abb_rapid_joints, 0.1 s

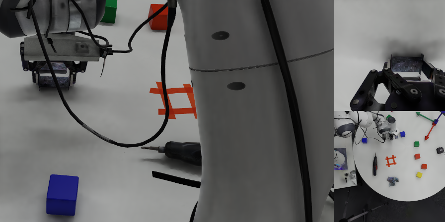R joints 22 39 -6 -108 6 147 12, 608 176 9, 1 0 -100, 0 100 0, 63. Camera -121 205 701, 65 -27 -71, -19 -96 20
MoveAbsJ [21.7,39.2,-5.7,-107.5,6.1,147.4,12.1], vmax, fine, tool0;
g_MoveTo 63.3;

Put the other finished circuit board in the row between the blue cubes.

g_MoveTo 23.3;
